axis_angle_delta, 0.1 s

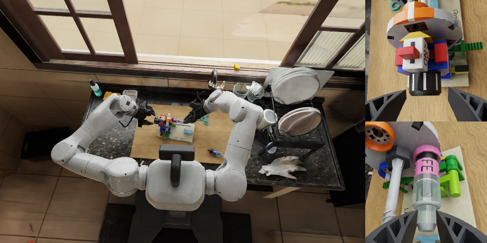R 411 -21 95, -26 75 -61, 87 -10 -49, 19. L 389 167 153, 17 -51 -85, -96 12 -26, 54. Camera -178 -25 1209, 47 2 -88, 6 -100 1

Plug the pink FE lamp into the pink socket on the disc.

right position: 0.1 0.1 -0.2; rotation: 0.13 -0.13 -0.98 0.4; gripper: 3.1
left position: 0.0 0.0 0.0; gripper: 5.4
